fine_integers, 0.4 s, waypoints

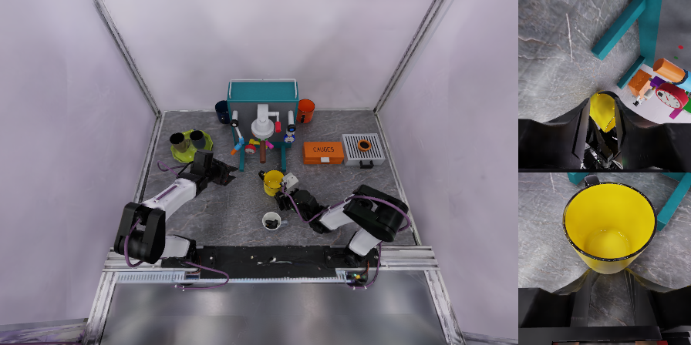R 254 -48 31, 76 54 -37, 59 -81 2, 45. L 319 148 95, 61 -35 -72, 62 -35 70, 32. Camera -171 29 951, 50 1 -87, 0 -100 -1
25379,-4825,3135,-22402,-7456,-15281,4530,31876,14773,9522,20986,12192,4942,3164

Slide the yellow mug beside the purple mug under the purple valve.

30744,-2144,3718,-21898,-5779,-17209,4600,31855,14774,9503,20993,12195,4935,3226
